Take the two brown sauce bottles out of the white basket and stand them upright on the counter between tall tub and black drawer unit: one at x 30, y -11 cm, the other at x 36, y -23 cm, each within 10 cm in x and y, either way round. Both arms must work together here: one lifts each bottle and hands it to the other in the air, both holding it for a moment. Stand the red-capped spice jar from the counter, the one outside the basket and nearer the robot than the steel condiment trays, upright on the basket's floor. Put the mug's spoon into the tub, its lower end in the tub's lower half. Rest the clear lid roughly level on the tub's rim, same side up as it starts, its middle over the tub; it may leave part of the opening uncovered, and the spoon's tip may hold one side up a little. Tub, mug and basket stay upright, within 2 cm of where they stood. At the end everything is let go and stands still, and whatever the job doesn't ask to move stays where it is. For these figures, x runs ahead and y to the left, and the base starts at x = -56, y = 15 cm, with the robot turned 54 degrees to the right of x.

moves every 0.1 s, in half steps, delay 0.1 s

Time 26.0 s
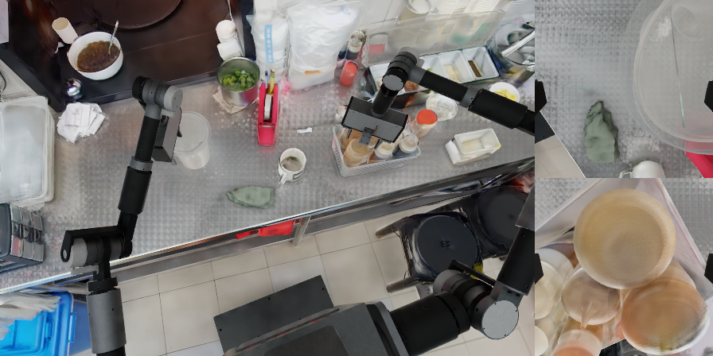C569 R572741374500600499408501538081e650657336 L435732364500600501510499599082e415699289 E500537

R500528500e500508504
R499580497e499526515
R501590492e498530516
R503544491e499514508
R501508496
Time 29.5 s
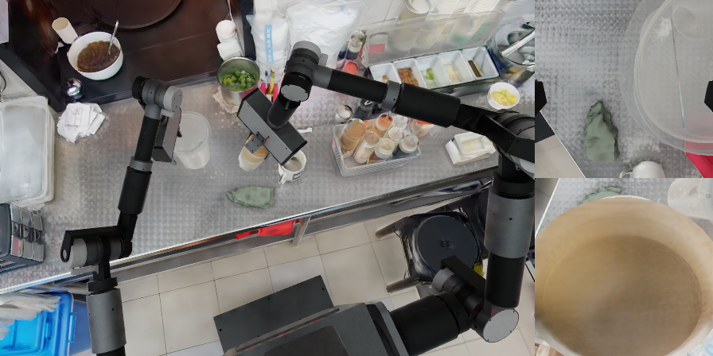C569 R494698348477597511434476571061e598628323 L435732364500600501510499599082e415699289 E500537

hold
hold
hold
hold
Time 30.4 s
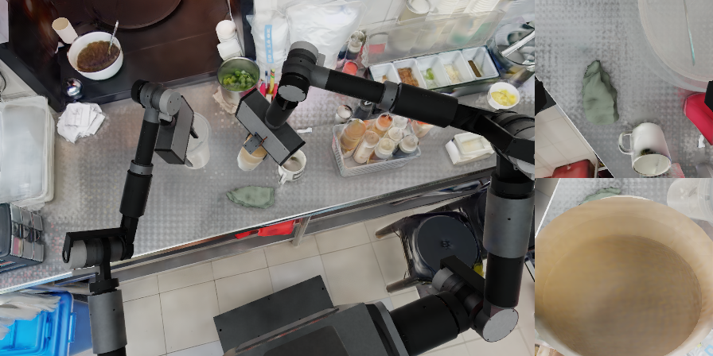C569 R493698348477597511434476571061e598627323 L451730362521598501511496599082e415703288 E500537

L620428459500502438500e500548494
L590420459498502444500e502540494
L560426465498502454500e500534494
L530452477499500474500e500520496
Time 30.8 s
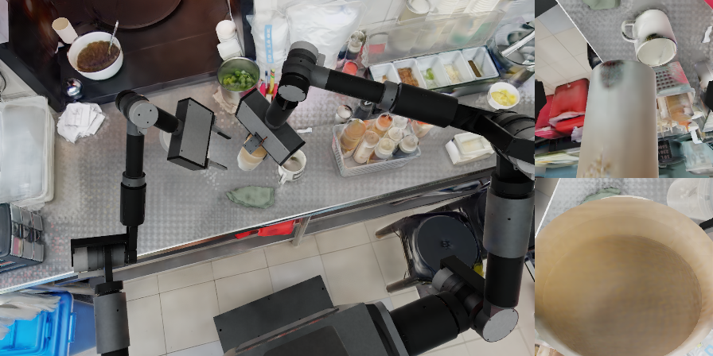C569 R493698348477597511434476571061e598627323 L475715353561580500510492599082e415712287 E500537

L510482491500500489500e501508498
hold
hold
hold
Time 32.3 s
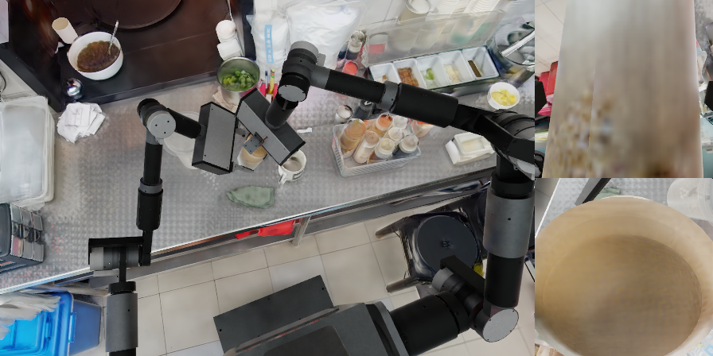C569 R493698348477597511434476571061e598627323 L491714351568574500509491599071e422717287 E500537

L500500500500500500460
L500500500500500500460
L500500500500500500460
hold
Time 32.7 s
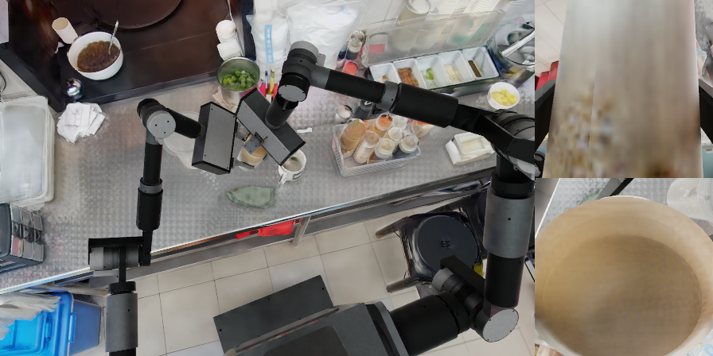C569 R493698349477597511434476571061e598627323 L491714351568574500509491599060e422717287 E500537

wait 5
R500500500500500500521
R500500500500500500521
R502502501500500500511
hold
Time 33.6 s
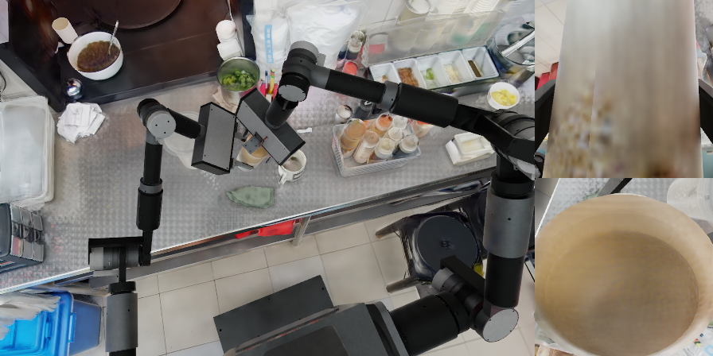C569 R493698349477597511434476571082e598627323 L491715351567574500509492599060e422717287 E500537

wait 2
R503488499
R505476498
R505474498
R506474496
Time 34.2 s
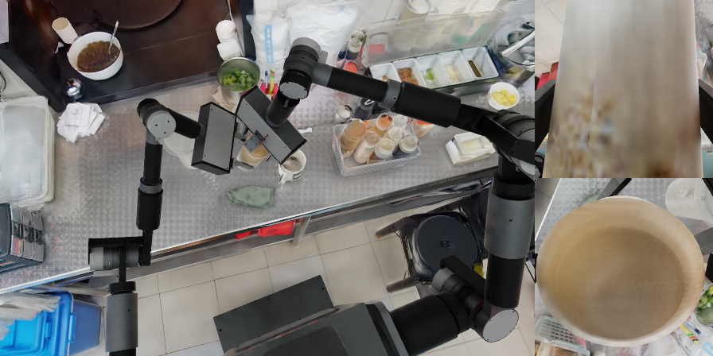C569 R494695348477597511434476571082e598627322 L491715351567574500509492599060e422717287 E500537

R506472496
R507472498
R507474498
R504482500
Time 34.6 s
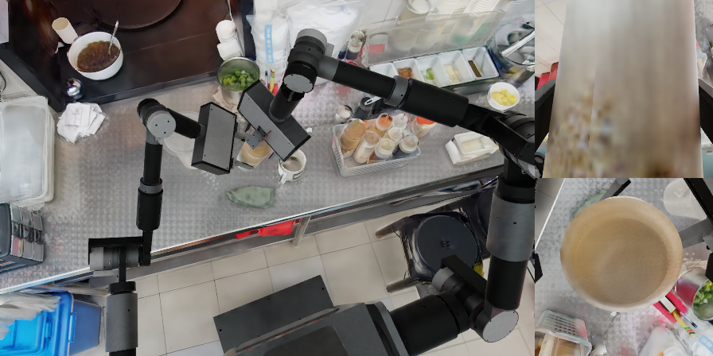C569 R495689348477597511434476571082e599625320 L491715351567574500509492599060e422717287 E500537

R500492500
hold
hold
hold
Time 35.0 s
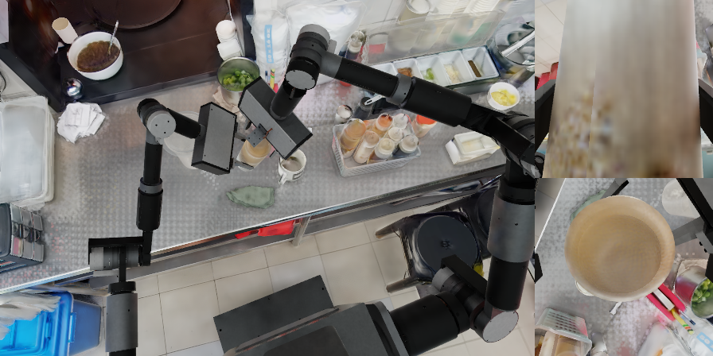C569 R496687348476597511434476571082e599625320 L491715351567574500509492599060e422718287 E500537

L487500512503492499490e493508497
L449498545507474492490e471534491
L393500582513452483490e448562480
L334502602517434477490e432588466
L281504600522422476490e424600452
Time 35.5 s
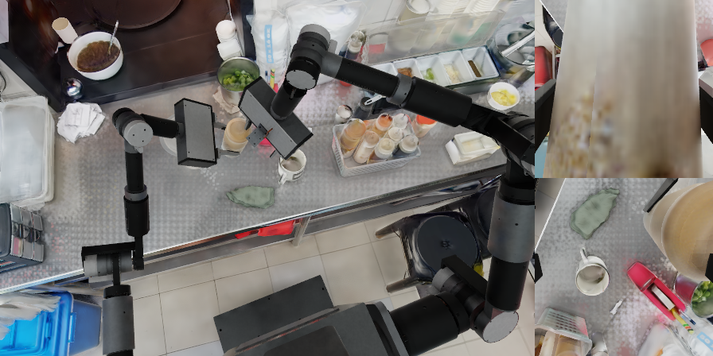C569 R496687348476597511434476571082e599625320 L475714364570567524482484597060e415726284 E500537

L244508580521416478490e422602441
L244510546520424482490e431590438
L283508516517440489490e448572444
L360508499508462495490e467544462
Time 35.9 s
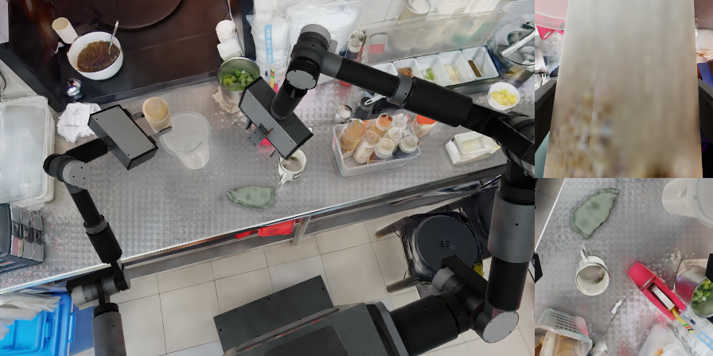C569 R496687348476597511434476571082e599625320 L423714379550550571429477567060e400744273 E500537

L448506496503486497490e488518485
L494502498
L500500500
hold
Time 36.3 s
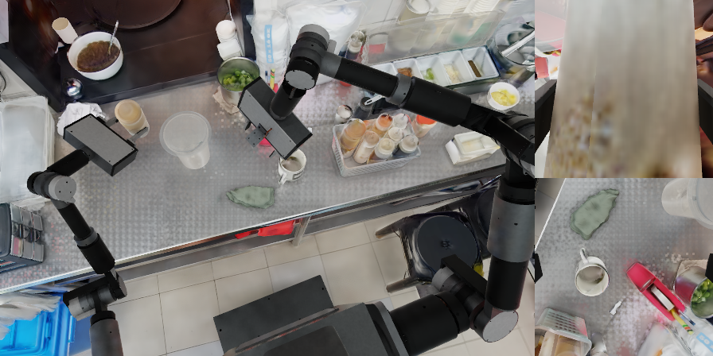C569 R495687348476597511434476571082e599625320 L410715378542547577421476557060e397750268 E500537

hold
L475522504498490495490e502516490
L411584505493466485490e508556462
L339660491486442475490e517598427
L292716457482426474490e523618400
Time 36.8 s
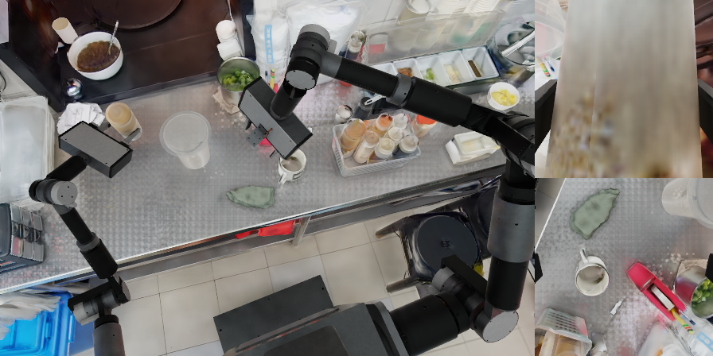C569 R496687348476597511434476571082e599625320 L397726379531546583411484542060e398757263 E500537

L284732415481424478490e527614386
L317702396482436485490e526590396
L386630417488460493490e518554430
L458550463494486498490e506520472
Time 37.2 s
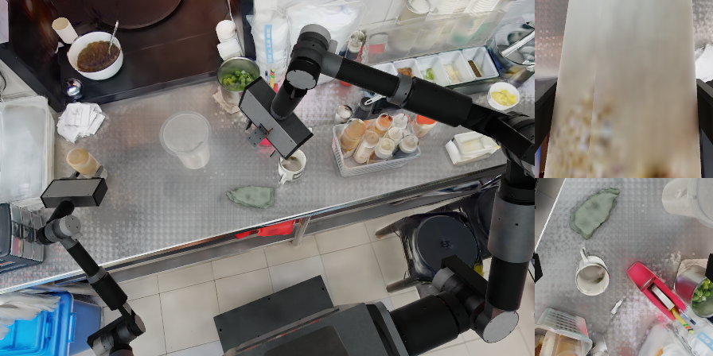C569 R496687348476597511434476571082e599625320 L355769363494555583400500493060e403777243 E500537

L496510494
hold
hold
hold
L500500500500500500523
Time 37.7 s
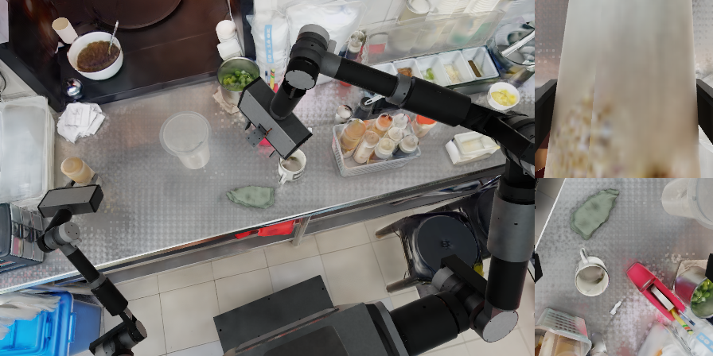C569 R495687348476597511434476571082e599625320 L351772360491555583401501489060e403780240 E500537

L500500500500500500523
L500500500500500500513
hold
hold
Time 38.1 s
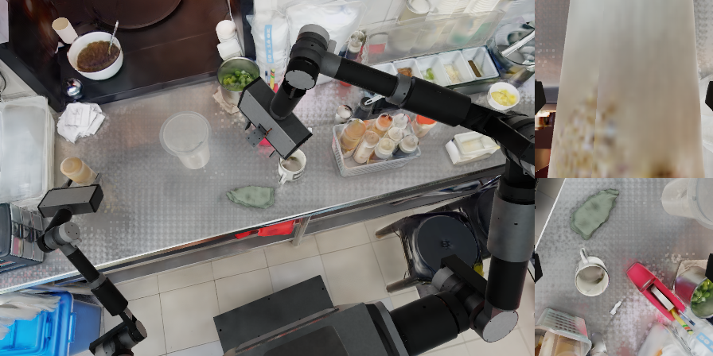C569 R495687348476597511434476571082e599625320 L351772360491555583401500489082e403780239 E500537

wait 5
L501496475e501510485
L506490417e505528453
L512486376e508540428
L508488398e505530440
L502496456e503514474
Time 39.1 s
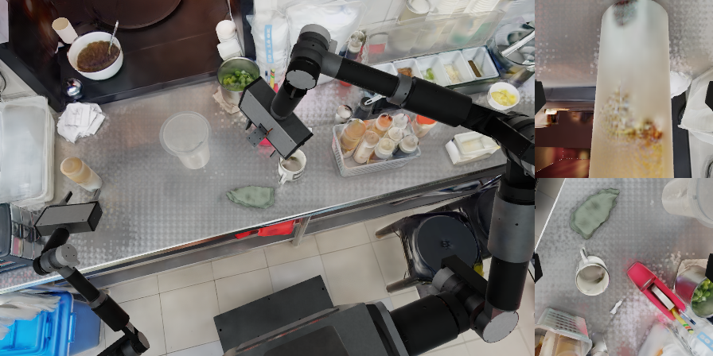C569 R496687348476597511434476571082e599625320 L354769343492555583400500490082e405785231 E500537

L501500492
hold
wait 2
R527518531498512499500e517506511
R594568608491542496500e557526536
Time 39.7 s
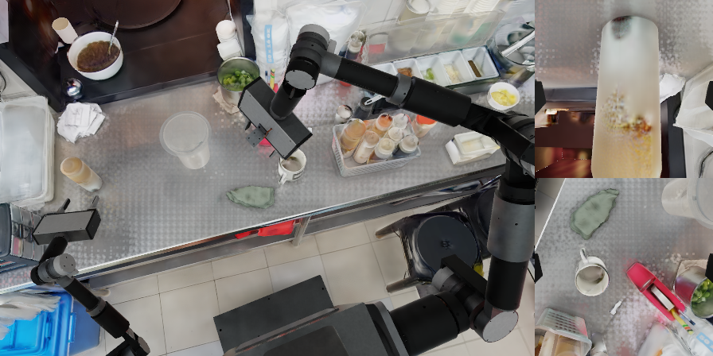C569 R496687349476597511435476572082e601626321 L354769339492555583401500490082e405786228 E500537

R683632678482576491500e599552561
R756688688476596485500e629572565
R661620601485556490500e578546536
R665624566485552488500e576548526
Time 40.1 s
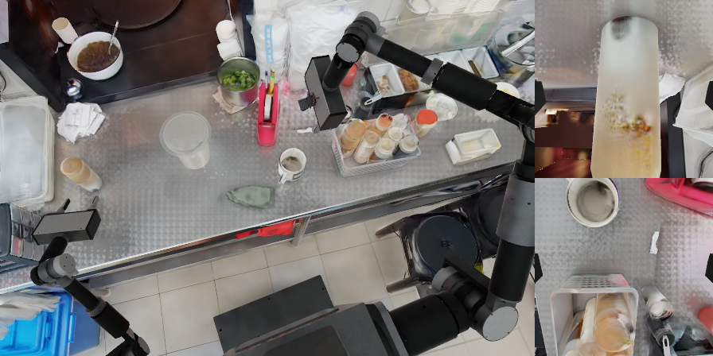C569 R534715381489599508480489597082e620635331 L354769340492556583401500490082e405786228 E500537

R719664564481570482500e597560525
R677634534484552486500e575550517
R566550506493518495500e530518505
R511508500
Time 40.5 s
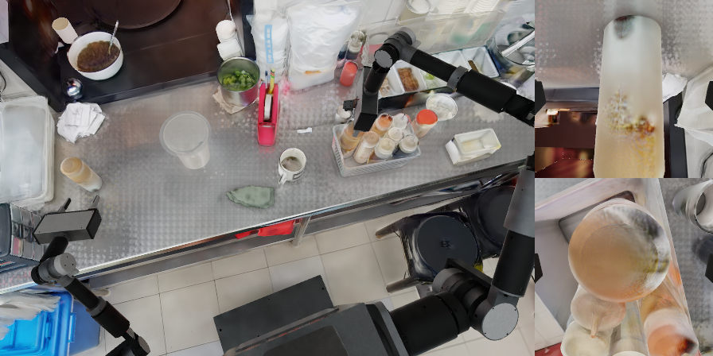C569 R569740390501600500516500599082e634645335 L355769340492556583400500490082e405786229 E500537

hold
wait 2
R500524500e500508504
R500570496e501522515
R501578492e500526517
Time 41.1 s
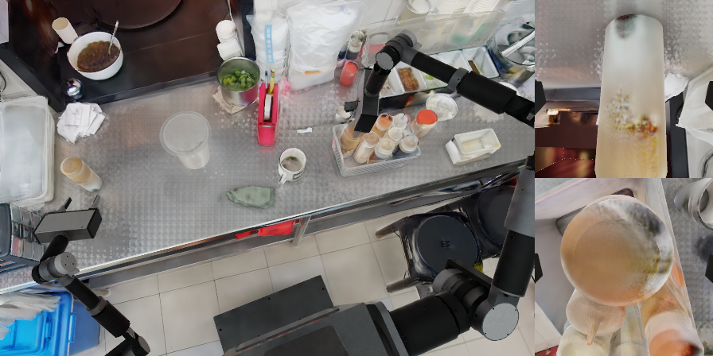C569 R569745390500600500517500599082e635646335 L355769340492556583400500491082e405786229 E500537

R503538492e501514509
R503508497
hold
hold
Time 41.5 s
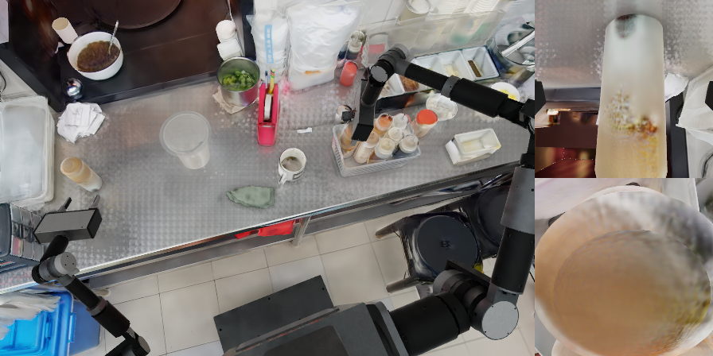C569 R570753389501600499517501599082e635649337 L355769340492556583400500491082e405786229 E500537

hold
R500500500500500500460
R500500500500500500460
R500500500500500500460
R500500500500500500460
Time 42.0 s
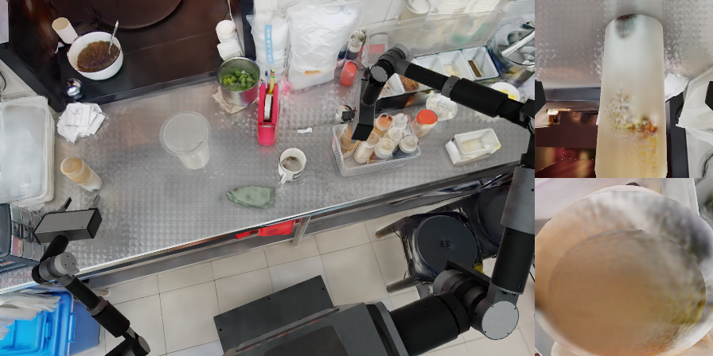C569 R570753389501600499517501599064e635649337 L355769340492556583400500491082e405786229 E500537

R500500500500500500460
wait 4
R495462502501508496490e484476490
R483372500506524489490e453426461
R473306492509532486490e433392433
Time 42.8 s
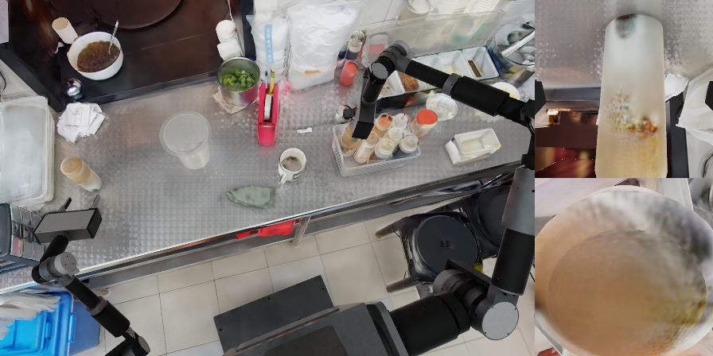C569 R570745389504600499523500597064e633645335 L355769340492556583400500491082e405786229 E500537

R476336489510524489490e444412437
R487428495508510496490e475462469
R496486499
hold
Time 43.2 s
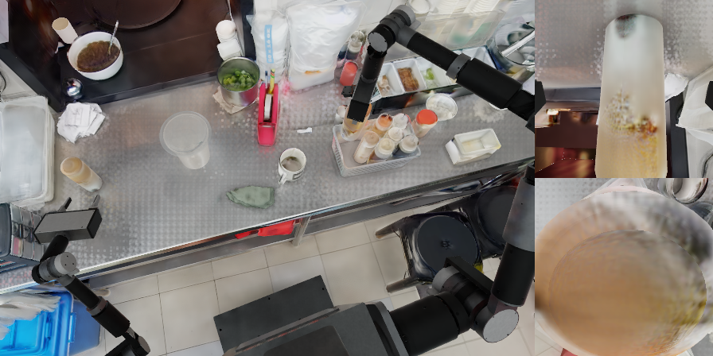C569 R566720387509599504536493593064e623630326 L355769340492556583400500491082e405786229 E500537

hold
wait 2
R455488494503498503490e479494499
R340456471512494515490e424482491
R215428418516488527490e364470476
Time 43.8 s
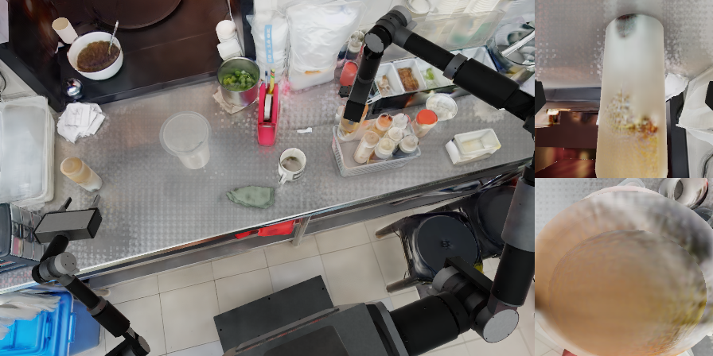C569 R557717386506600506536492593064e619630325 L355769340492556583400500491082e405786229 E500537

R309452434509490516490e405480480
R294460393506490517490e394486470
R205454313502488529490e346488449
R312474362498486516490e399494463
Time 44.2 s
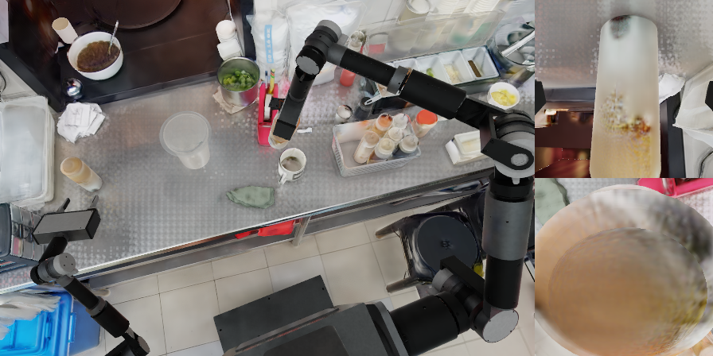C569 R503706364487598513532492594064e596626320 L354769340492556583400500490082e405786229 E500537

R368492379496490511490e423500465
R376492381495494513490e430502465
R439500430499494504490e463502480
R493500491
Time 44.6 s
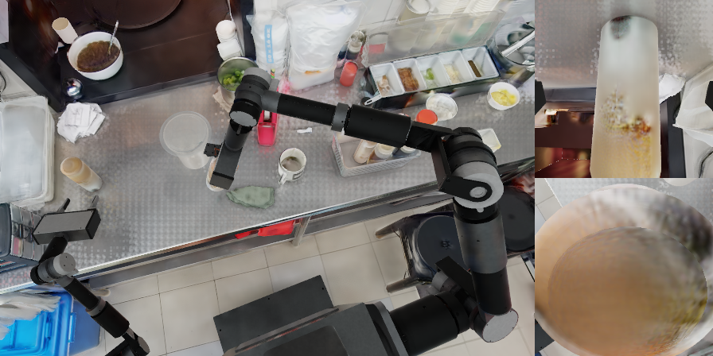C569 R473703337477597509525497597064e577625312 L354769339492556583401500490082e404786229 E500537

hold
hold
hold
hold
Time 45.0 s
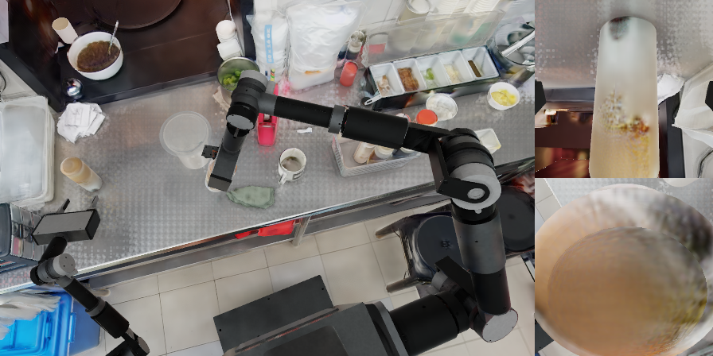C569 R473703337478597509525497597064e576625312 L354769339491556583401500490082e405786229 E500537

L531490509503508499500e508498507
L613460534508528496500e532494529
L712418549515554493500e561486555
L786374541526574495500e582476571
L817342508534586500500e595466576
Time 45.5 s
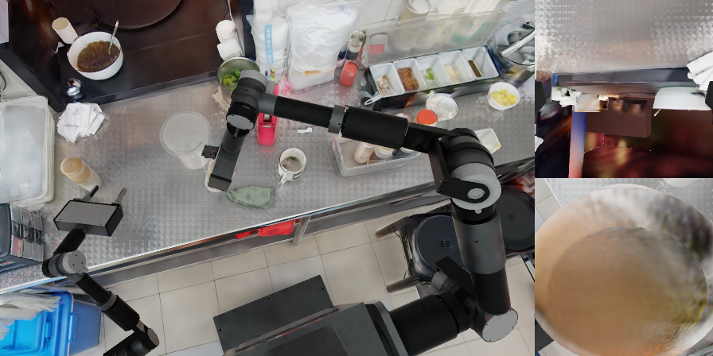C569 R473703337478597509525497597064e576625312 L387757346519548585402503520082e413784236 E500537

L681404495521548501500e558478545
L667406471522546504500e558474539
L730374432534570511500e577462550
L704378422536564511500e573462544
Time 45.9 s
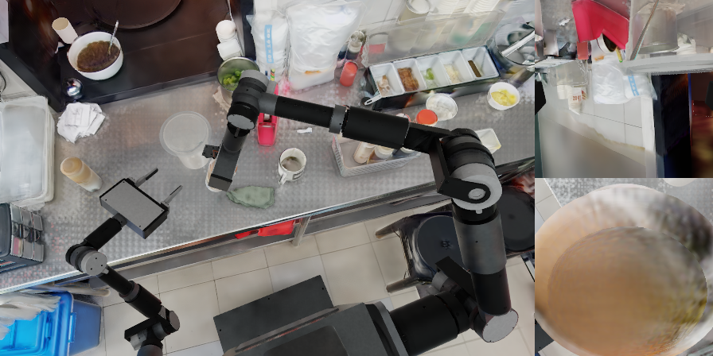C569 R473703337478597509526497597064e576625312 L438732341559533574424492564082e428778247 E500537

L615430444522536508500e544474525
L540474479507512503500e518490509
L508494496
hold
